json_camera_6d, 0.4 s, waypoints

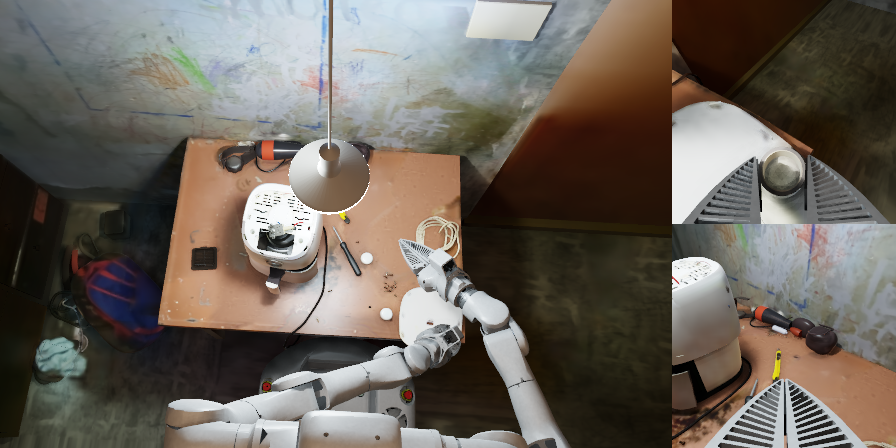R 182 55 1446, -53 -49 69, 80 -57 21, 0. L 339 329 1569, 51 -2 86, 51 81 -28, 44. Camera 1616, 2 -33 -94
{"right": {"position": [0.182, 0.055, 1.446], "rotation": [-0.284, -0.662, -0.693, 0.796, -0.566, 0.214], "gripper": 0.000}, "left": {"position": [0.339, 0.329, 1.569], "rotation": [0.695, -0.581, -0.423, 0.511, 0.813, -0.277], "gripper": 0.044}}

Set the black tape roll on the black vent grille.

{"right": {"position": [0.182, 0.055, 1.446], "rotation": [-0.285, -0.662, -0.693, 0.795, -0.567, 0.214], "gripper": 0.000}, "left": {"position": [0.324, 0.313, 1.526], "rotation": [0.695, -0.581, -0.424, 0.511, 0.814, -0.277], "gripper": 0.039}}
